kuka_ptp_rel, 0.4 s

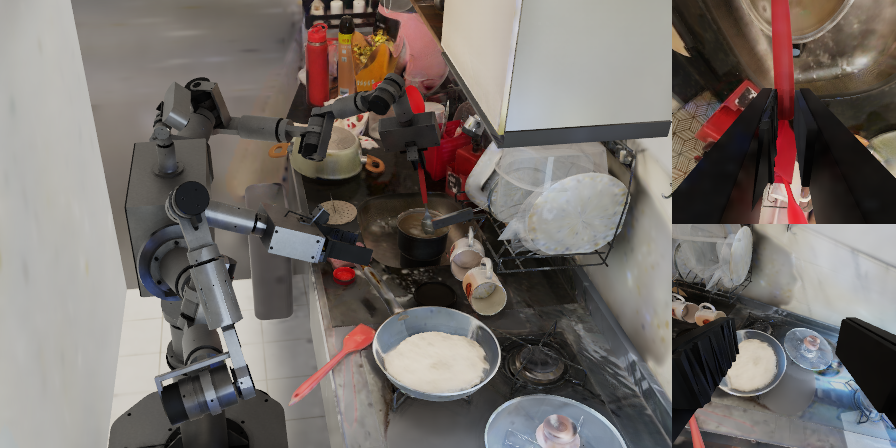R joints 157 15 -56 -105 103 120 25, 286 -515 428, 93 1 -37, 12 -95 28, 72. L joints -15 98 -65 -36 -22 121 63, 571 188 169, 32 27 -91, -92 30 -24, 11. Camera 110 -1553 1196, 11 82 -56, 99 -14 0

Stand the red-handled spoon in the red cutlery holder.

L: PTP_REL {A1 -2.91, A2 -5.02, A3 5.23, A4 -3.80, A5 1.89, A6 3.42, A7 13.39}
L: GRIP(0.0)
